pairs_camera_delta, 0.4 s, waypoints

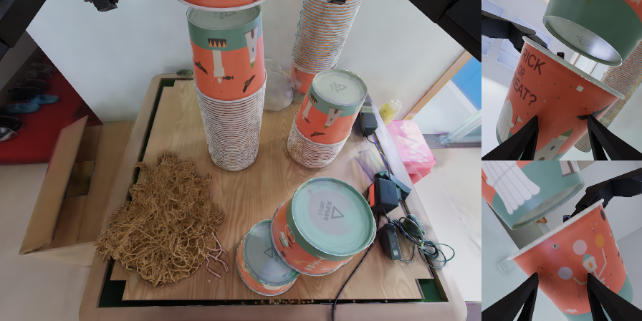R 49 -323 311, -96 25 10, 3 47 -88, 52. L -107 -314 299, 98 11 16, -9 -48 87, 52. Base. Camera 609, 0 -52 -85

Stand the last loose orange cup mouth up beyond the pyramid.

R: position x=-6 y=+5 z=-7 rotation rx=+0.1 ry=-1.7 rz=-0.9 grip=+1 | L: position x=+6 y=+7 z=+1 rotation rx=-0.4 ry=+0.1 rz=+1.3 grip=+1
